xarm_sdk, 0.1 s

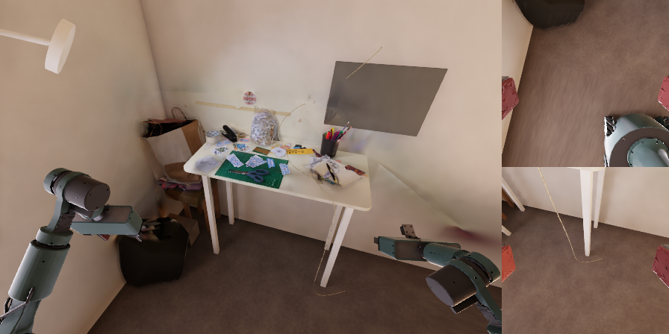R 596 -419 82, 71 -3 -70, -5 -100 -2, 86. L 582 363 123, 29 1 -96, -1 -100 -2, 86. Base. Camera 157 1 678, 81 0 -59, 0 -100 0
right.set_servo_cartesian([595.8, -419.1, 82.1, -178.5, -45.4, -4.2])
right.set_gripper_position(850)
left.set_servo_cartesian([581.6, 362.7, 122.7, -179.0, -16.6, -0.6])
left.set_gripper_position(850)
base.move(0.0, 0.0, 0.0)

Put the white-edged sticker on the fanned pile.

right.set_servo_cartesian([585.8, -420.9, 111.6, -178.6, -45.5, -4.2])
left.set_servo_cartesian([582.7, 350.0, 169.2, -179.2, -9.5, -0.5])
